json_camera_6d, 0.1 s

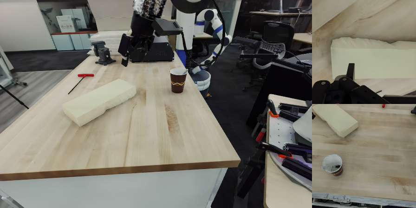R -85 -149 534, -34 72 61, -53 39 -75, 87. Camera 377, -2 -83 -56
{"arm": {"position": [-0.085, -0.149, 0.534], "rotation": [0.779, 0.577, -0.244, -0.527, 0.392, -0.754], "gripper": 0.087}}

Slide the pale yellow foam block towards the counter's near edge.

{"arm": {"position": [-0.137, -0.140, 0.568], "rotation": [0.756, 0.625, -0.195, -0.528, 0.405, -0.746], "gripper": 0.087}}
